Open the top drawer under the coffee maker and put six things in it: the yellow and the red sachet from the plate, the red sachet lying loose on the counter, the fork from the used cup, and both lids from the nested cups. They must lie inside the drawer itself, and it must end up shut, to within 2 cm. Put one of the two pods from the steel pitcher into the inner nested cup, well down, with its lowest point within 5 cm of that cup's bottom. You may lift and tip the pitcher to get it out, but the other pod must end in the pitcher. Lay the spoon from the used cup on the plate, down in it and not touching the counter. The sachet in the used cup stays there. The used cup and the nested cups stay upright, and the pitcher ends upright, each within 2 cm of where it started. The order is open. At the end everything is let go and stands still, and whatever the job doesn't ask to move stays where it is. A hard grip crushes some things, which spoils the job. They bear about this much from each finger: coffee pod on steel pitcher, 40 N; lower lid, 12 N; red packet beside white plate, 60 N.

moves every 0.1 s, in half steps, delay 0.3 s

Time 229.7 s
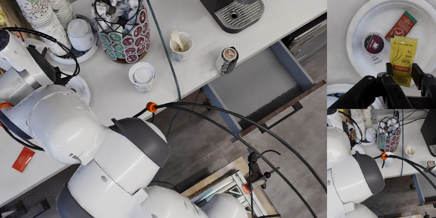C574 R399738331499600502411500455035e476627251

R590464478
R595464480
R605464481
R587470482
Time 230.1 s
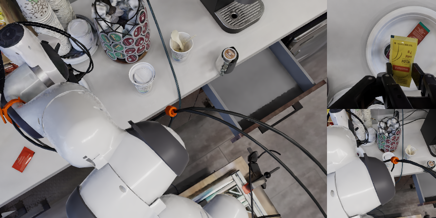C574 R410734331500600501411500455035e483620249

R589474482
R593476482
R603478485
R585482483
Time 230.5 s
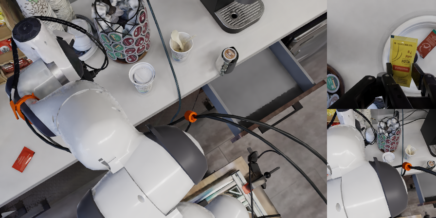C574 R422730332501600500411500455035e490616246

R587484484
R589486484
R599486486
R583488485
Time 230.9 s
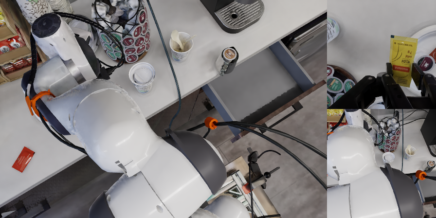C574 R434728333501600499411501455035e496612244

R585488485
R587490484
R597492486
R579492485
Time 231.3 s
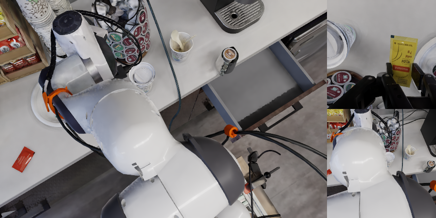C574 R446727334501600499411501455035e501610242

R583492485
R585492485
R595494486
R579494485
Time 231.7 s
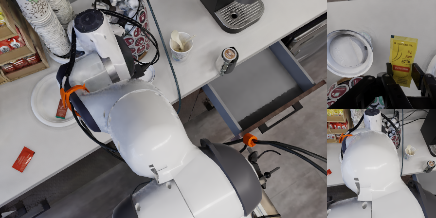C574 R458727335501600499411500455035e506608240

R581492485
R583492485
R593492488
R575494487
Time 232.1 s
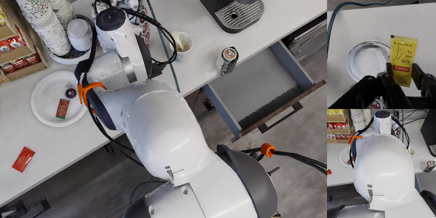C574 R470727336501600499411500455035e510607238

R579494487
R581494487
R591494488
R573494487
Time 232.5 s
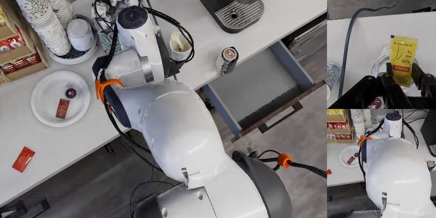C574 R482727337501600499411500455035e513606237

R575492487
R577492487
R589494488
R571494486
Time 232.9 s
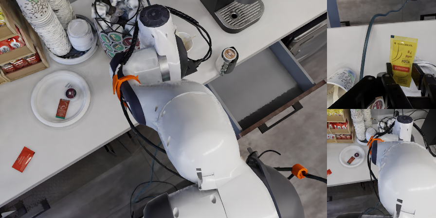C574 R494727337501600499411500455035e517605236

R575494489
R577494489
R587496491
R569496488
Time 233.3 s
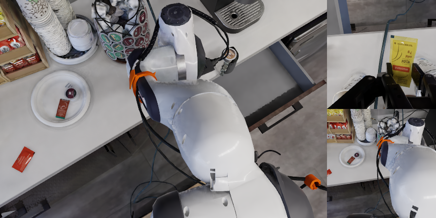C574 R506727338501600499411500455035e519605235

R571498488
R573498491
R585500491
R569500492
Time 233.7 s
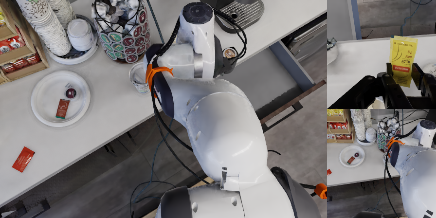C574 R518727339501600499411500455035e521605235

R570506494
R572512497
R580518499
R564518500
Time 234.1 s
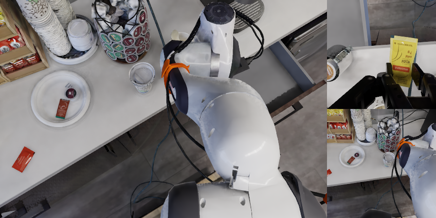C574 R530727339501600499411500455035e523605235

R564526502
R564532506
R573538511
R559532510
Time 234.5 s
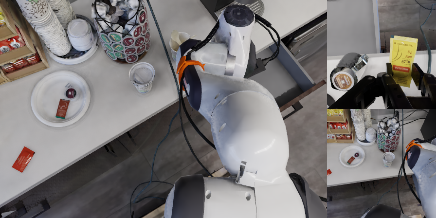C574 R541729339502600499411501454035e524605237

R561538512
R559546512
R567556512
R554546509
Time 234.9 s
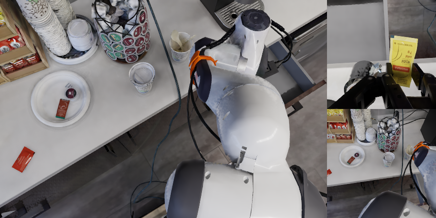C574 R552734339501600499411501454035e524607242

R554556509
R549562511
R553572513
R541560511
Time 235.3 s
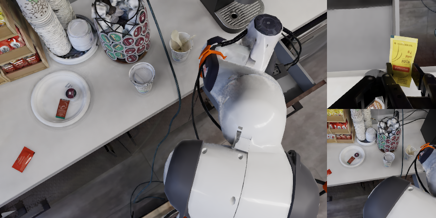C574 R561741340501600499411501454035e523610249

R537568512
R533574514
R535584514
R527568512
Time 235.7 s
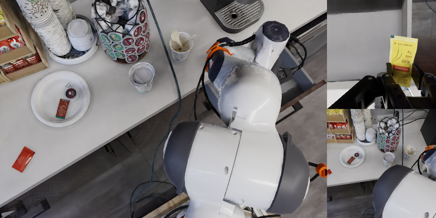C574 R569750340502600499411501454035e523614257

R525574510
R523580512
R523590514504502504490
R517574511504502504490
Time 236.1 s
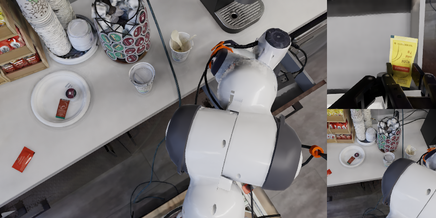C574 R574760340502600498411501454035e524620265

R519578511
R517580513504502504490
R519590513504504506490
R515572511504504504490
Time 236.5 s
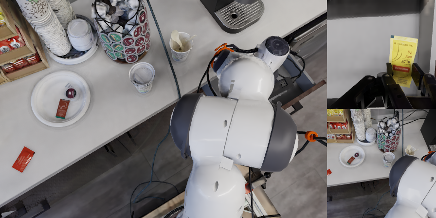C574 R578772341502600498411501454035e527627272

R515578511502504504490
R515582513504502504490
R515592515504502506490
R511576513504502506490
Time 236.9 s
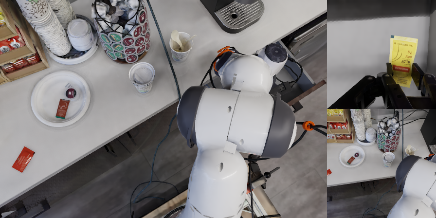C574 R581783341502600498411501454035e530634279

R511578511504504504490
R507574512504504504490
R501572514506504504490
R499566514506504504490
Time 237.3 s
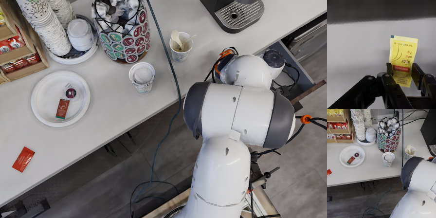C574 R584794341502600498412501453035e534643283

R499554512506504504490
R497544512504504504490
R497534512504504506490
R495528512506504506490
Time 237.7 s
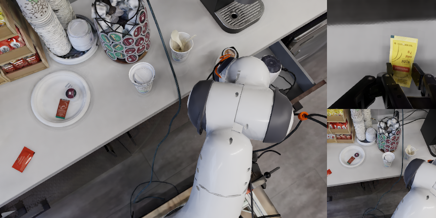C574 R584804341502600498411501453035e536649287

R493526512506504506490
R493524510506504504490
R494524508506504504490
R494524508504504504490
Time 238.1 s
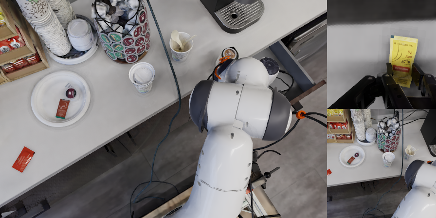C574 R585808341502600498412501453035e537654288

R494518508504504506490
R494512508504504506514
R494508508506504506512
R492504507506504506512
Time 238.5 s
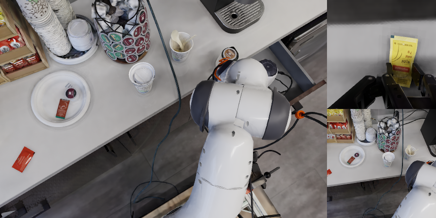C574 R585811342502600498412501453035e538656289

R492504507506504506505
R492502505504504504500
R494502504504504504500
R496500504
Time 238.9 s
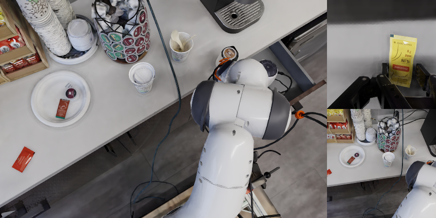C574 R585812342502600498412501453046e539656289

hold
hold
hold
hold
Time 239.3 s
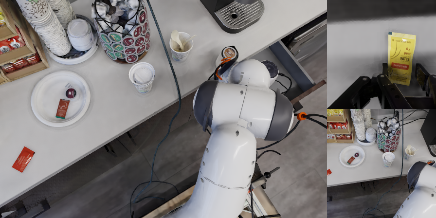C574 R584812343500600500411500455045e540656289

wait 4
R498476498
R498452498
R488408495500502500509
R479368489498504500509
R453344477496508500507
R432332468494512502500
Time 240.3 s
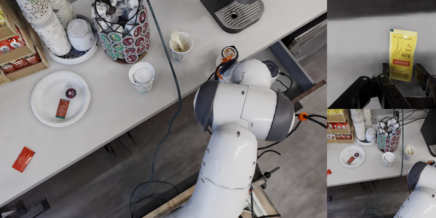C574 R584809345500600502411501455048e539653287

R436376462492510501500
R421388449492514501500
R412396440492516501500
R392398431492518499500
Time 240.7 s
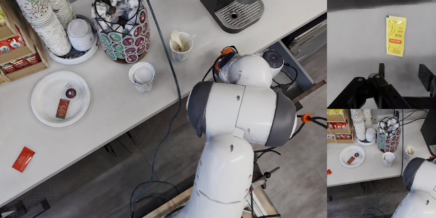C574 R579788347500600504410502457055e533640282

R374394428492520499500
R402420438492516501500
R412436438494514502500
R426450439494514502500
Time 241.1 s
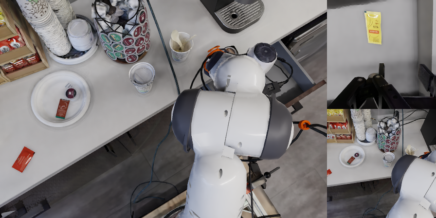C574 R566775343501600503407502462055e525628273

R428456437494516500500
R439464446494514500500
R431464448494512500500
R427466447496512500500
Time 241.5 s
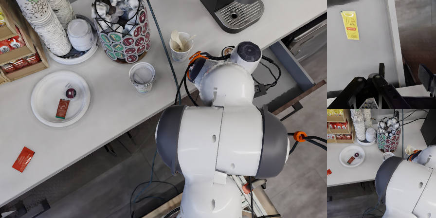C574 R552768338500600502406500467055e519619264

R419466445496514500500
R435470450496512500500
R433472450498512498500
R431476450498514498500
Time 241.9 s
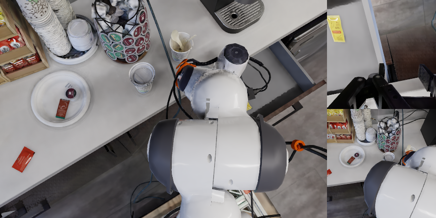C574 R541764334499600501404499470055e516615258

R421476447498514498500
R435480454498512498500
R433482454500512498500
R433482454500512498500
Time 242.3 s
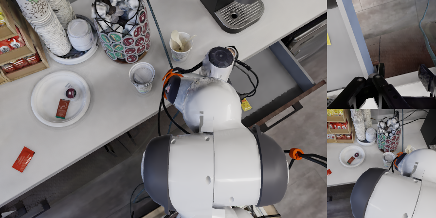C574 R530762329499600500403499474055e515612252

R425484449500514498500
R439486456500512498500
R435484454500512498500
R431484454500512498500
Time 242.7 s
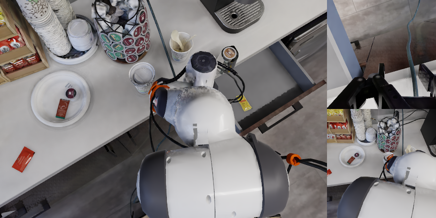C574 R518760325499600500403499478055e513609247

R423484451500514500500
R435486458500512500500
R433486456500512500500
R431488456500512498500
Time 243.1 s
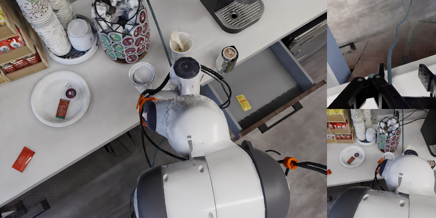C574 R507759320500600500402500481055e513608243

R421486453500514498500
R435488458500512498500
R433488456500512498500
R433488456498512498500
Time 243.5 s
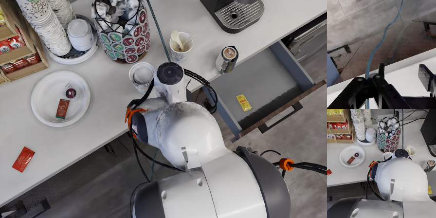C574 R496758316499600500401499485055e512607240

R425488453498514498500
R439490458498512498500
R437490456498512498500
R437488456498512498500
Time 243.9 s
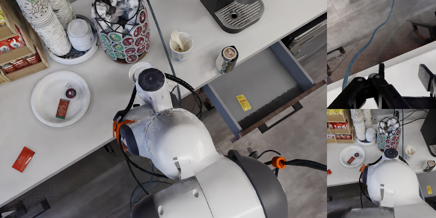C574 R484756311499600501401499489055e511606237

R427486453498512496500
R443488458496510496500
R438488462496512496500
R434486470496514496500
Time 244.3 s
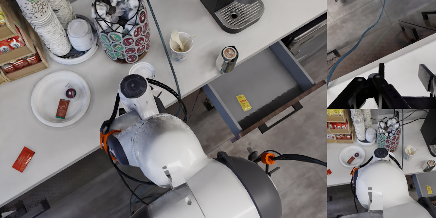C574 R472755307498600501400498492055e509606236

R424486471496514496500
R437488476496512494500
R433490482496512494500
R431494488496514494500
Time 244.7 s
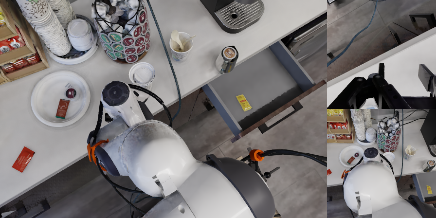C574 R461754302497600501400497496055e508606234

R420496491496516494500
R434500492497514492500
R430502498495514492500
R428502503495514492500
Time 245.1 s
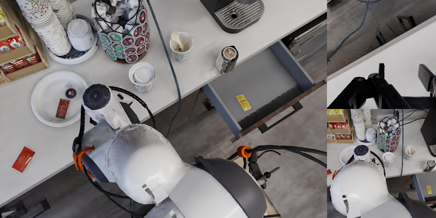C574 R449751300496600502400496500055e505606233

R417500509497516492500
R431502508496514494500
R429504512496514494500
R427504517495516492500
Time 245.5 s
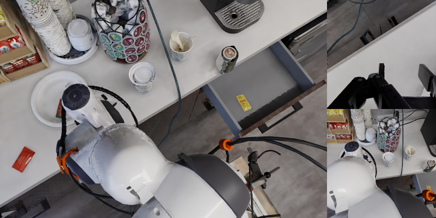C574 R438749300497600502400497503055e500608235

R418502525495518492500
R432504522495516492500
R430504528496514494500
R430506532496516494500
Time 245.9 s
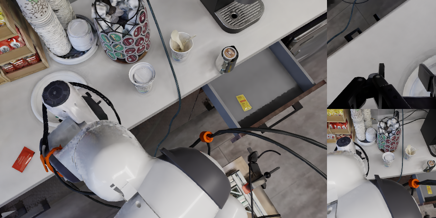C574 R426748303497600502400497507055e495610237

R421502539496516494500
R436504532497514492500
R436506536497514492500
R441506538497514492500
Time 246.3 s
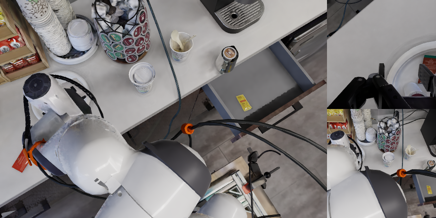C574 R415746307497600502401496511055e489614240

R443506538497514492500
R450506535496514494500
R458508529496512494500
R475510518496512494500
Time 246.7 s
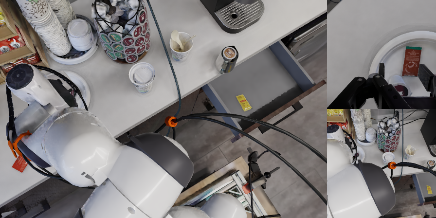C574 R406745313497600502401497515055e483618243

R483518513497510492500
R489524509497510492500
R492526507497510492500
R494526506496508494500
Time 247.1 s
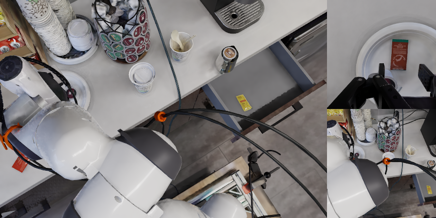C574 R400745317497600502401497517055e479621246

R494526506496508494500
R496524506496508494500
R496522506496508494500
R498518504496508494500
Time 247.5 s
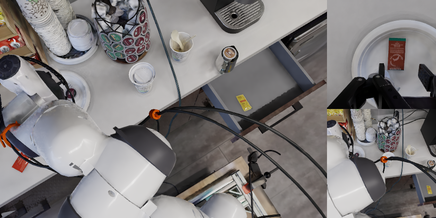C574 R398748318497600501402497517055e477624247

R500514502496508494500
R504510500496508494500
R506508498496508494500
R506508496496508494500
